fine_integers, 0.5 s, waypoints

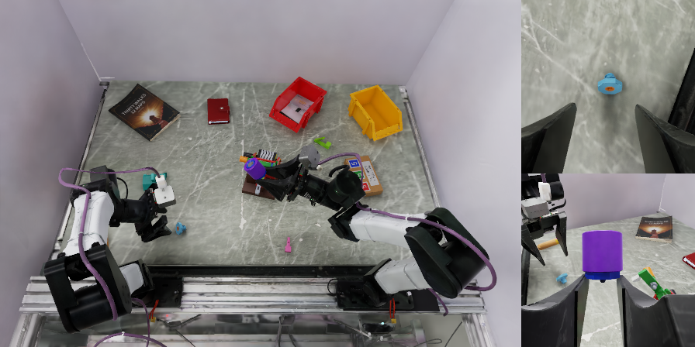R 240 -4 220, 34 93 18, 94 -34 -1, 32. L 176 255 81, 25 -71 -66, -94 -33 0, 64. Camera -200 28 953, 52 -3 -85, 0 -100 3
23965,-374,21955,-13074,-9034,-15494,3233,17563,25525,8112,20357,-14401,9219,6385

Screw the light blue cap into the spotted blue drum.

23940,-350,21931,-13004,-9065,-15496,0,17117,25533,6244,20459,-14455,9017,6438
